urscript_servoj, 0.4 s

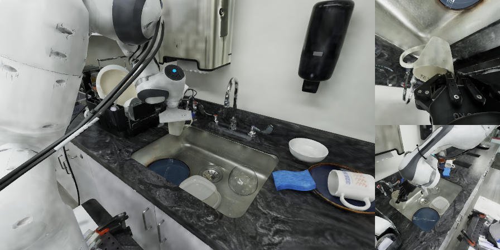R joints -18 26 46 -125 52 175 -87, 604 288 92, 36 53 -77, -81 59 3, 11. Camera 1 -376 507, 66 59 -46, 66 -75 -2
servoj([-0.3182, 0.4537, 0.7982, -2.1733, 0.9143, 3.0517, -1.5125])
rq_move(224)

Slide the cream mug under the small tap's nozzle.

servoj([-0.5185, 0.7630, 1.0128, -2.1485, 0.9675, 3.3269, -1.8252])
rq_move(255)
